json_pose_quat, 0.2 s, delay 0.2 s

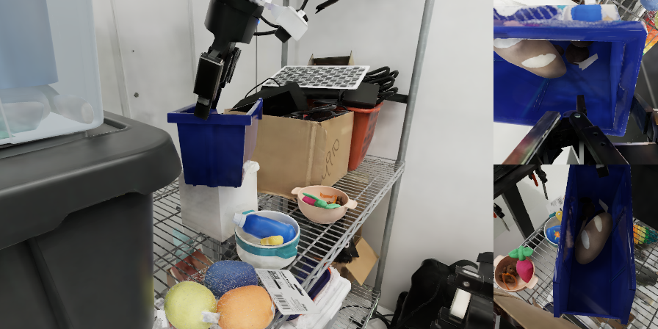R 727 42 296, 36 11 -93, -56 82 -12, 50. Camera 350 344 380, 65 -67 -36, -73 -69 -1
{"arm": {"position": [0.727, 0.042, 0.296], "rotation": [0.193, -0.298, 0.935, -0.002], "gripper": 0.050}}

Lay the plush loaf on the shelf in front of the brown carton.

{"arm": {"position": [0.764, -0.016, 0.323], "rotation": [0.080, -0.304, 0.949, -0.009], "gripper": 0.082}}
